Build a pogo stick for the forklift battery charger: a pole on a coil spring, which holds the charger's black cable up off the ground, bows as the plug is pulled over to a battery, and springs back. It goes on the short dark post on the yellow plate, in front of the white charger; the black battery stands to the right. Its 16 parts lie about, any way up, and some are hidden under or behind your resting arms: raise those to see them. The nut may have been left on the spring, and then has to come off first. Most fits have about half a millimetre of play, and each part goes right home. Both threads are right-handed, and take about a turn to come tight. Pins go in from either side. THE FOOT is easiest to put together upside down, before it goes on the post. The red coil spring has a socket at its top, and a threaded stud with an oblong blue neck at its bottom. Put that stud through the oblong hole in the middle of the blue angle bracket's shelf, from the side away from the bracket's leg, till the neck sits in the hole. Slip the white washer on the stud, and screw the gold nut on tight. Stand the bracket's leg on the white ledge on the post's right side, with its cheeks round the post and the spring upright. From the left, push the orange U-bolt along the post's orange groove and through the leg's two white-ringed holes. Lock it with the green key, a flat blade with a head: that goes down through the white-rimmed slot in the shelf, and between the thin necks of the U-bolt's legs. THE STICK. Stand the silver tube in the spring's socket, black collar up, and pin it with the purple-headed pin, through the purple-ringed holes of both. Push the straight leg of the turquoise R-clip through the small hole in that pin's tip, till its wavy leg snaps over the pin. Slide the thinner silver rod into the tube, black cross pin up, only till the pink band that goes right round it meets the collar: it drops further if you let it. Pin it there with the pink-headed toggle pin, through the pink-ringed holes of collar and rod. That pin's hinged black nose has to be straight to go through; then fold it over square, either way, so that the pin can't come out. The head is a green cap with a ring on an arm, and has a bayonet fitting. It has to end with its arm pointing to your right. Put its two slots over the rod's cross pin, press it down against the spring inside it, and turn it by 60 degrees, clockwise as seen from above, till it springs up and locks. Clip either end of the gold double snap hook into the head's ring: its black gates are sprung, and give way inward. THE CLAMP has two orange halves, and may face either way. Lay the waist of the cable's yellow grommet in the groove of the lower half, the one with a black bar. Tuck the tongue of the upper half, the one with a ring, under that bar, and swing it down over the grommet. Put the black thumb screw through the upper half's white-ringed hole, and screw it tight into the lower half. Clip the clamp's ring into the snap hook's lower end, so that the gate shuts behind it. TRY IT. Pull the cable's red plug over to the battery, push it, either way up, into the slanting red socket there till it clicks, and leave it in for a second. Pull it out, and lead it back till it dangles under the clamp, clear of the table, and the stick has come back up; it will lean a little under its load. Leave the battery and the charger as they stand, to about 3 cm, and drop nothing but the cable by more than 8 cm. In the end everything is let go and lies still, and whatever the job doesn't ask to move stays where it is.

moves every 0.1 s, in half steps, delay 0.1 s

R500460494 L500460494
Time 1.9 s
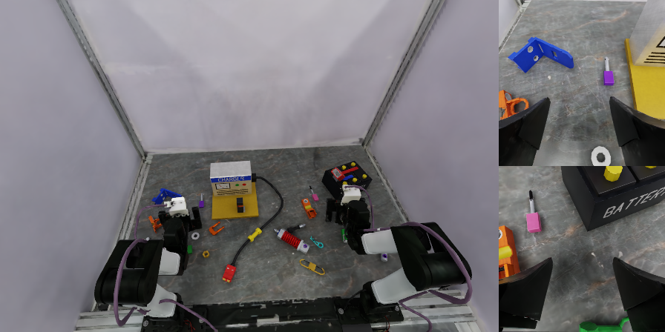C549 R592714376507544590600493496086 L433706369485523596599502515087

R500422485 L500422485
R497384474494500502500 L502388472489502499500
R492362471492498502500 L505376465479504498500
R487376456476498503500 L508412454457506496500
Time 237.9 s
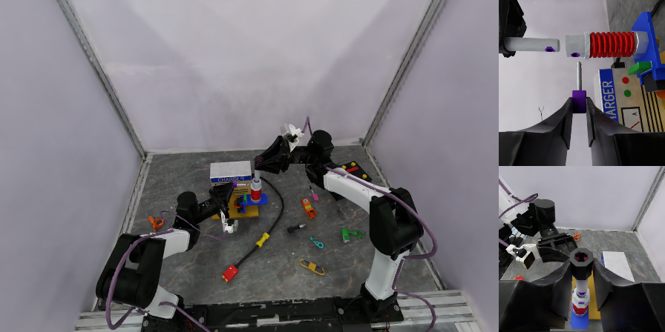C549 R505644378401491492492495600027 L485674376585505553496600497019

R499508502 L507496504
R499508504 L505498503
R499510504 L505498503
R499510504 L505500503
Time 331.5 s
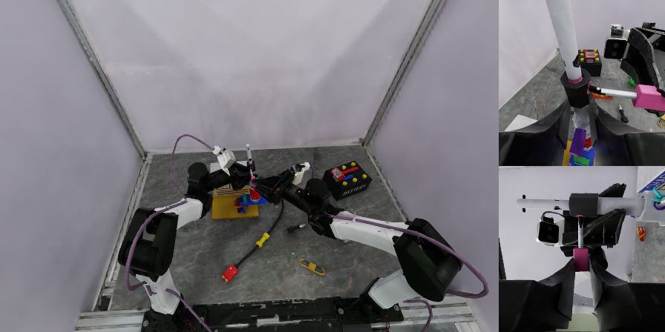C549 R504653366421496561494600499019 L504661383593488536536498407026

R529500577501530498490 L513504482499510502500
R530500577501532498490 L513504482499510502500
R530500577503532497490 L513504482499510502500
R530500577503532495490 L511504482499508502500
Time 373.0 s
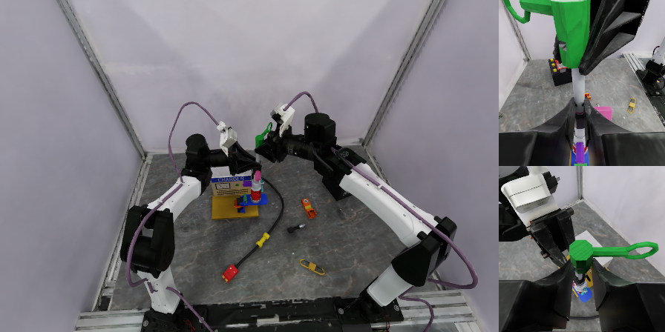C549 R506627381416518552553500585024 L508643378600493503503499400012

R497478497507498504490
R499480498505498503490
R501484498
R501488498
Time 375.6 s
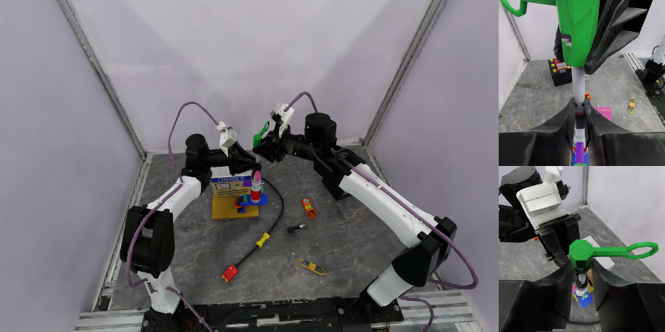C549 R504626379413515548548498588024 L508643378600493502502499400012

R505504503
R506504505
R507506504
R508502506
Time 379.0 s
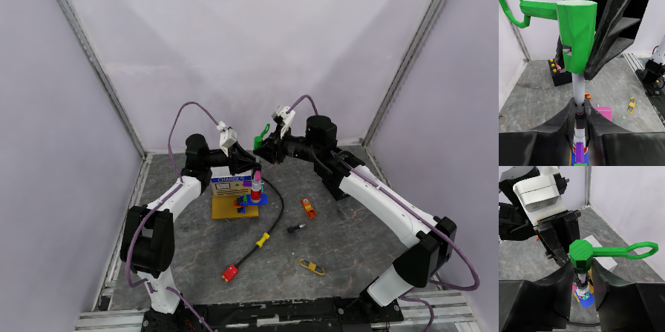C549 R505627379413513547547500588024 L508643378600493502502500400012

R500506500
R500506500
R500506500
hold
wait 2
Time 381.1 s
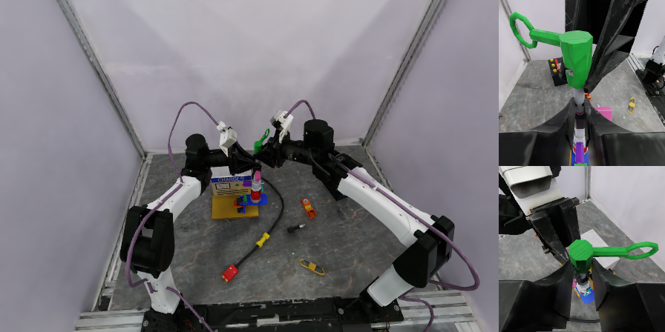C549 R505632380413517547548502588024 L508643378600493503503500400012

R500488500
R500488500
R498490501
R500494500
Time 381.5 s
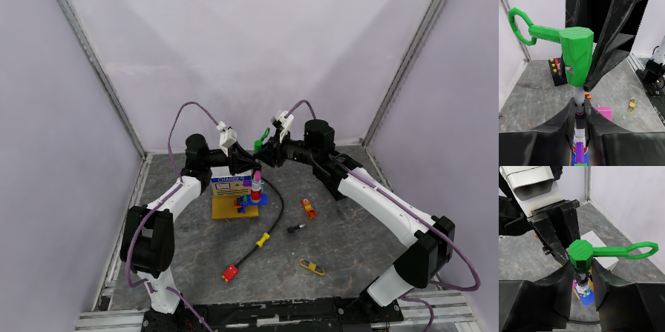C549 R505631380413515547548501588024 L508643378600493503503500400012

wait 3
R500504500
R500508500
R498514501
R498518501
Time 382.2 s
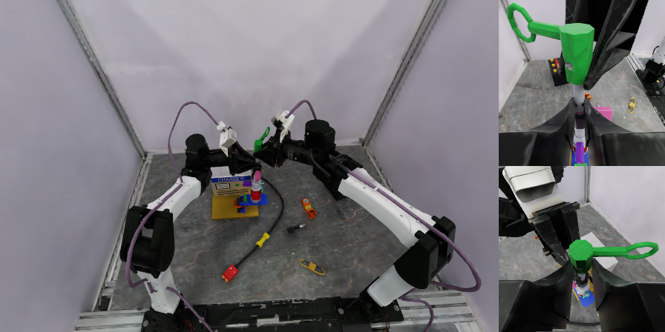C549 R505631380413514547548501588024 L508643378600493503503499400012

R498522501
R498524501
R498524501
R498524501
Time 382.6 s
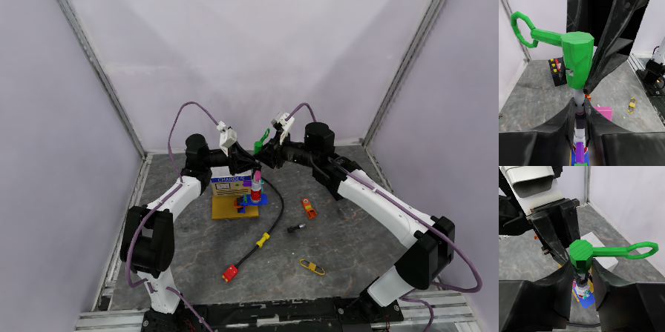C549 R505633380413513547548500588024 L508643378600493503503499400012

R498518501
R498518501
R498518501
R498518501495500497490
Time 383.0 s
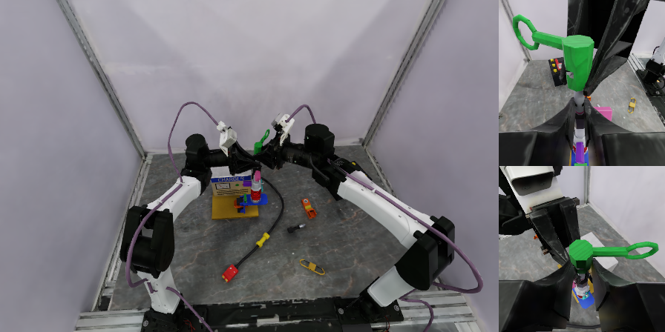C549 R505633380413512547548500588024 L508643378600493503503499400012

R500518500495500497490
R498518499495498497490
R499518498494500495490
R500518500494500495490
R500516500494500495490
R500516500494500495490
R500516500495500497490
R500516500495500497490
R500516500495500497490
R500516500
R500514500
R500514500
R500514500
R500514500
R500514500
R500514500
R500514500
R500514500
R500512500
R500512500
R500512500
R500512500
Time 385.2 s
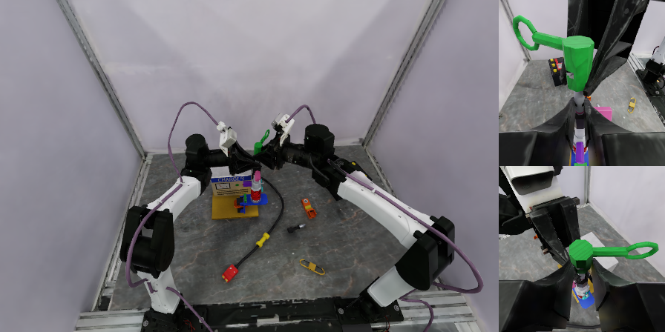C549 R505633380413512547547500588024 L508643378600493503503499400012

R500510500
R500510500
R500508500
R500508500
R500506500
R500506500
R500506500
R500506500
R500504500
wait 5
R501504502499512498490
R501506504498522499490
R504506505498534499490
R506506507498542501490
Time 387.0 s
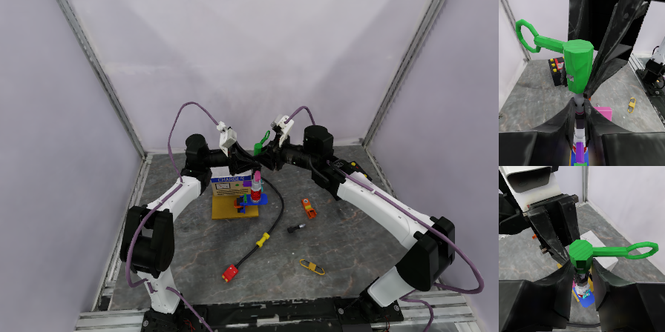C549 R505634380415513551551500586024 L508643378600493503503499400012

R507506508498544501490
R509506508496546501490
R507506508496544501490
R509506508496546501490
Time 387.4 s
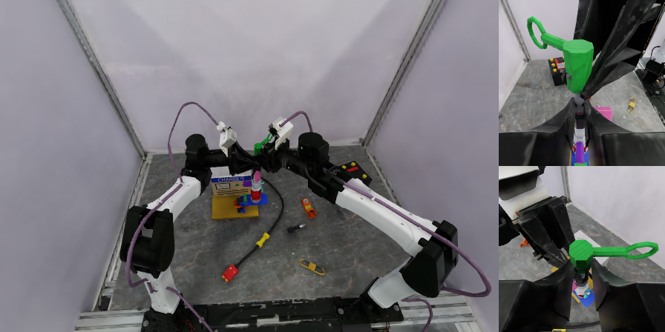C549 R505634380426513566566500575024 L508643378600493503503499400012

R509506508496546501490
R510506507496546501490
R510506507497546503490
R510506507497544503490
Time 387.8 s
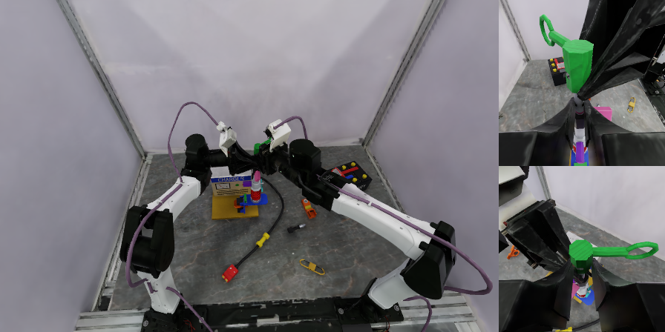C549 R505634380441514579580500560024 L508643378600493502502500400012

R509506508497546503490
R509504510496546501490 L499498504
R509502510496546501490 L499498504
R509502510496546501490 L499498504
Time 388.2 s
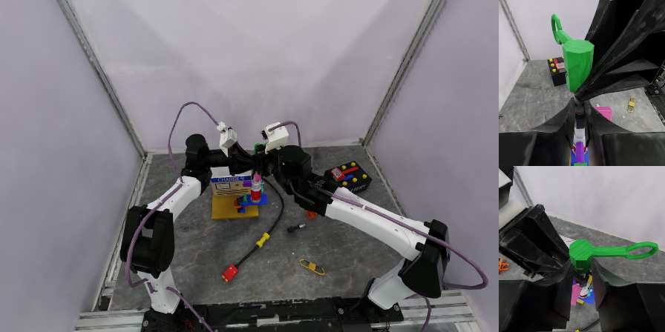C549 R506634380457513589590501543024 L508643378600493502502500400012

R509502508498534501490
R508502506499522502490
R506502507499512502490
R506504505498508501490
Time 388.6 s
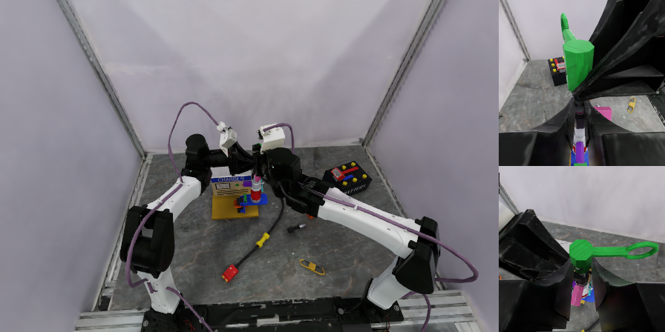C549 R506634380469513594595502531024 L508643378600493502502499400012

R504502505498508501490
R504502507499508498490
R504502505499506498490
R504502505
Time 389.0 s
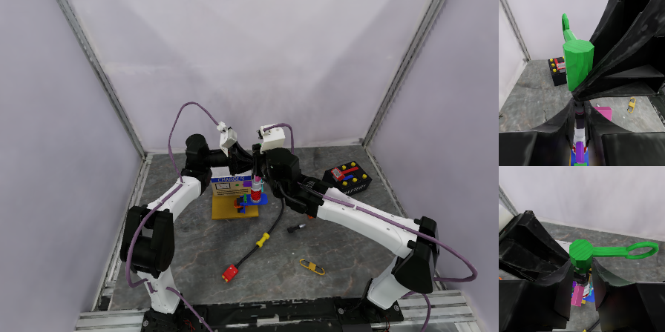C549 R506634380471513595596503528024 L508643378600493503502499400012

hold
hold
hold
R502504501500512500490
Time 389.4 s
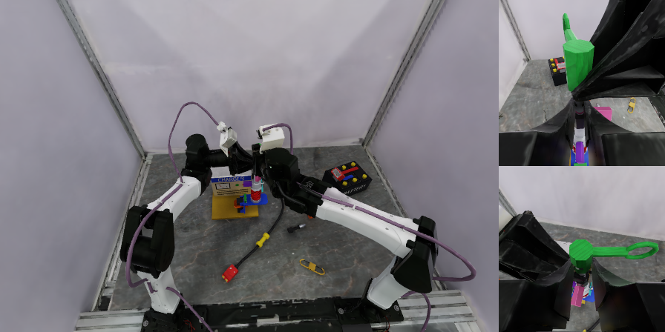C549 R506634380472514595596502528024 L508643378600493503503499400012

R502506499500526500490
R504506501498536501490
R509506502498542501490
R509506502499540502490 L499496498
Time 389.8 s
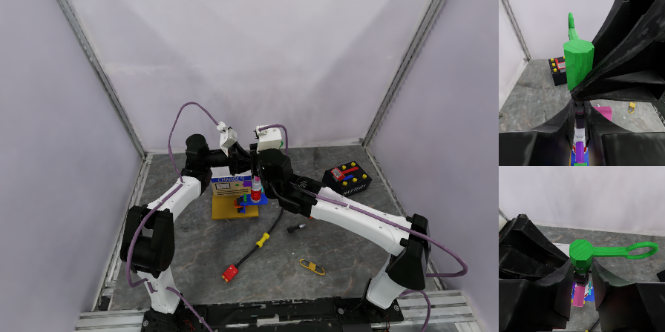C549 R507635381484514598599502516024 L508644379600493503503499400012

R508506500499538502490 L499496498
R508506500499534502490 L499496498
R508506500499532502490 L501496498
R506506500499522502490 L501496498
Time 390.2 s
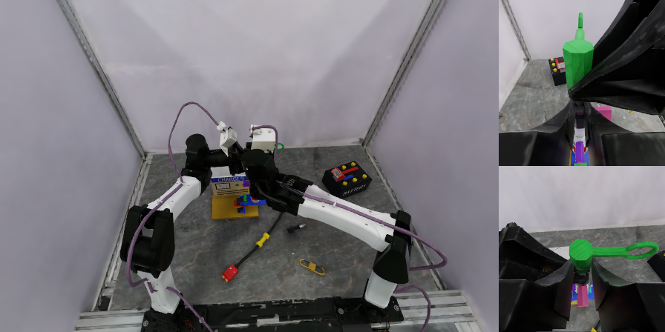C549 R507635381502515599600502498024 L508644379600493503503499400012

R504506499501514502490
R502500499501504502490
R502492499501498502490
R501486502500492500490
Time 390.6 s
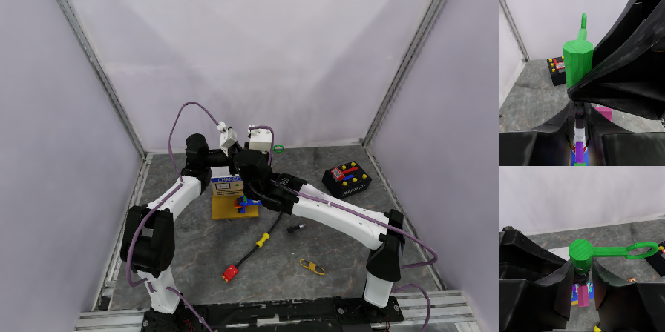C549 R507634380508515599600502491024 L508644378600494502502499400012

R500478500500486500490
R500480500501486502490
R500480500501486502490
R502480501501488502490
R502480501501490504490
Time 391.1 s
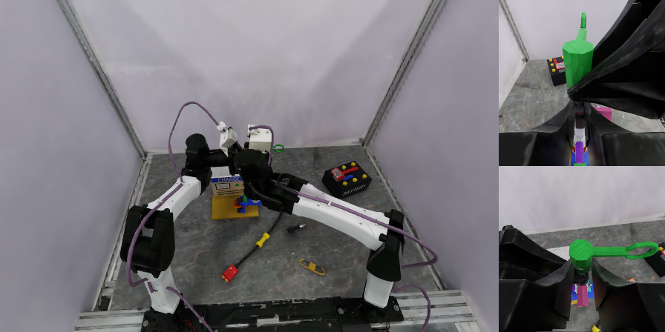C549 R507634380507515599600501492024 L508644378600494502502499400012

R502480499501490504490
R502480499501490504490
R502480499503492503490
R502482499503494503490
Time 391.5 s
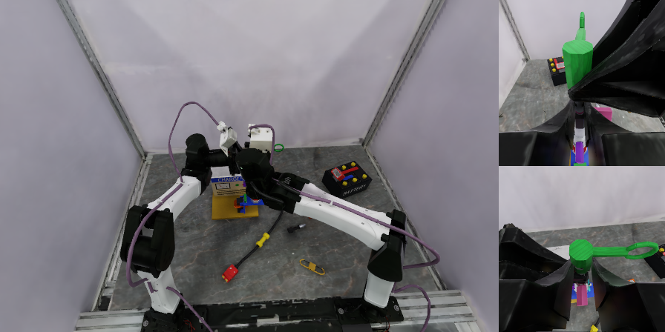C549 R507634380504516599600500496024 L508644378600493502502499400012

R502482499
R502484499
R502484499
R501484498
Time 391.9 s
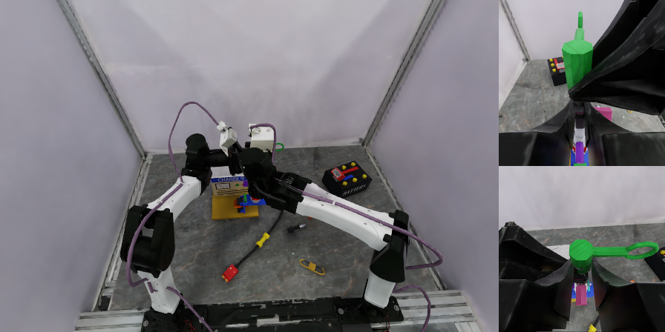C549 R507634380502517599600500498024 L508643378600493502502499400012

R502486499
R502486499
R501488498
R502488499
R502488499
R502488499
R502488499
R502488499
R502488499
R502490499
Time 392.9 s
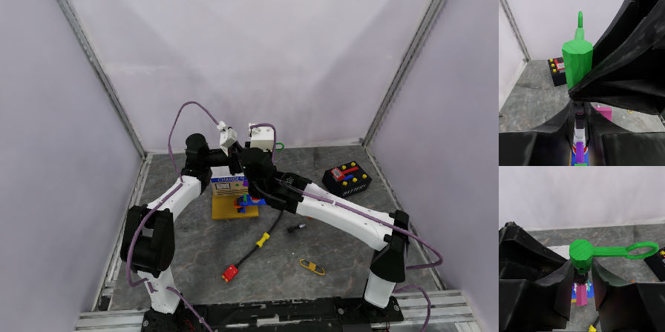C549 R507634380502516599600500498024 L508643378600493502502499400012

R502496499
R502496499
R500496500
R502496499
R502496499
R500496500
R500496500
R502496499
R502496499
R500496500
R500496500501502502517
R502496499501502502517
R500496500501502502516
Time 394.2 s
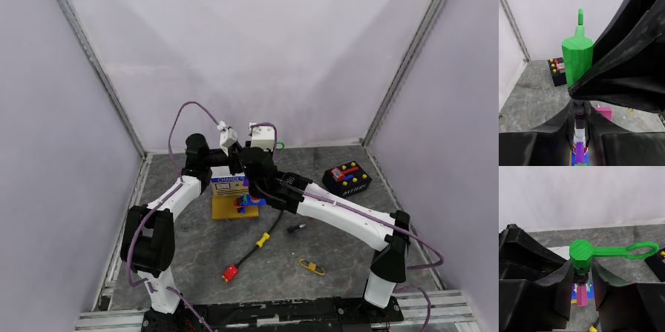C549 R507633380503515599600500497031 L508643379600493503503499400012

R494496500 L499502496
R489496499499496504500 L499502496
R490496501499494504500 L499502496
R490496501 L499502496
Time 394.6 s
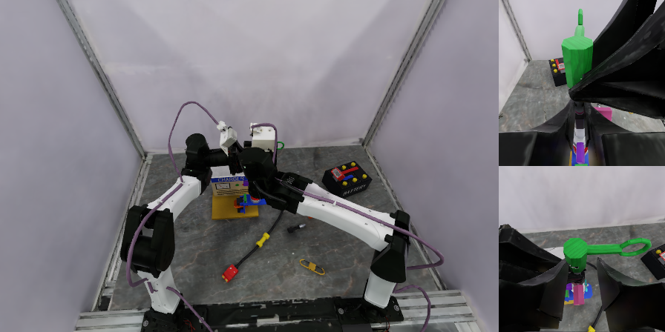C549 R509633380505515599600500495039 L508643379600493503503499400012

R490494488 L501502496
R490492474 L501502496
R493492475 L501502496
R495488468 L499502496
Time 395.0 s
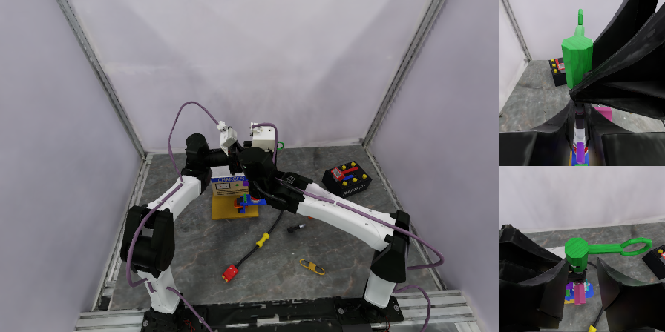C549 R508633380504516599600501496039 L508643379600493503503499400012

R501486466 L499502496
R505486467 L499502496
R508488477 L501502496
R508490479 L499502496
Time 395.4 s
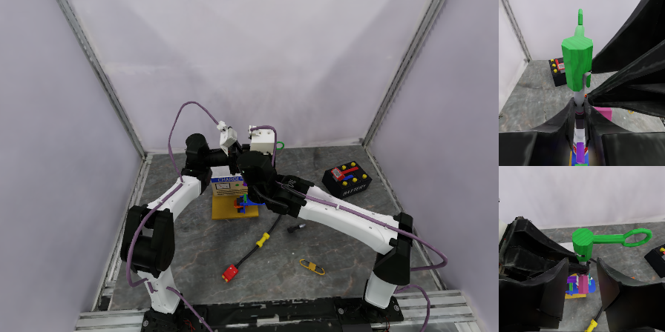C549 R506632376501516599600501498039 L508643379600493503503499400012

R509494481 L499502496
R506496477 L499502498
R505492474
R508490477
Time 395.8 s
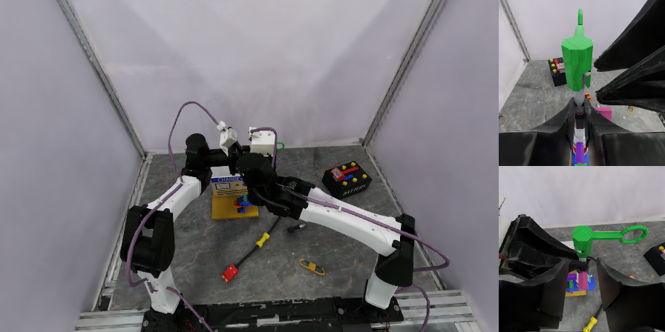C549 R506631373501516599600501498039 L508643378600493502502499400012

R510492483
R511492488
R510494493
R508496493
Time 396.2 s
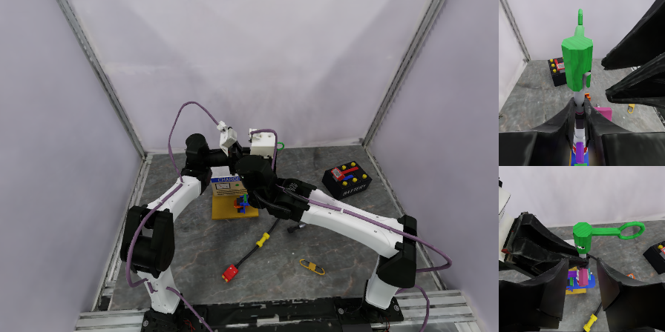C549 R506631372501516599600502498039 L508643378600493502502499400012

R507496494
R507496494
R507496494
R505498494
hold
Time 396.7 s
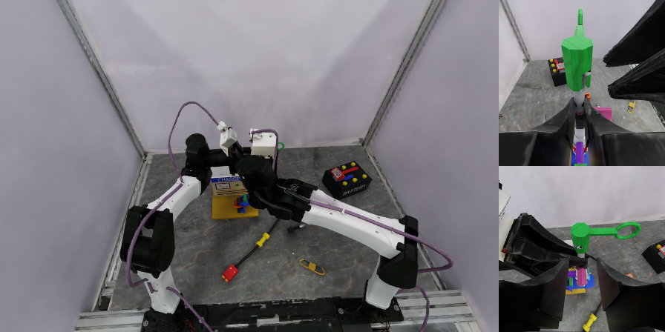C549 R507630371502516599600502498039 L508643378600493502502499400012

R500506500
R498508501
R499510502
R498508501
R533532492484498496500 L500502500500500500529
R570554484471494494500 L500502500500500500529
